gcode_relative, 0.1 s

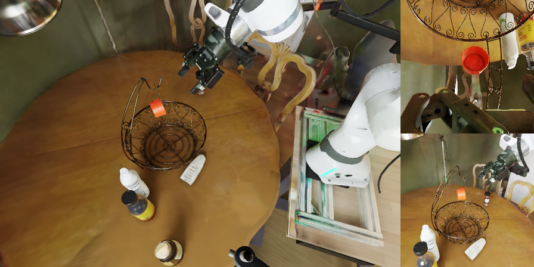R 536 55 321, 53 53 -67, -71 71 0, 81. Camera 363 465 732, 16 -52 -84, -95 -30 0

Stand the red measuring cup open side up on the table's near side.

G91 G1 X6.4 Y4.6 Z-5.6 A0.0 B0.0 C0.0 S81.1
